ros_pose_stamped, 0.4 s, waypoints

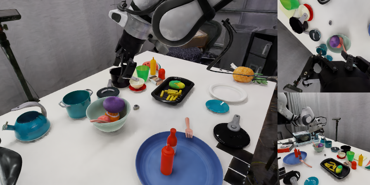R 739 214 214, 43 14 -89, -79 53 -30, 83. Camera 311 588 487, 56 -63 -53, -76 -65 -3
pose: {position: {x: 0.7392, y: 0.2144, z: 0.2136}, orientation: {x: -0.483, y: 0.845, z: -0.047, w: 0.225}}
gripper: {position: 0.0828}

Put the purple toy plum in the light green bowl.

pose: {position: {x: 0.7411, y: 0.2140, z: 0.2124}, orientation: {x: -0.481, y: 0.846, z: -0.048, w: 0.225}}
gripper: {position: 0.0831}
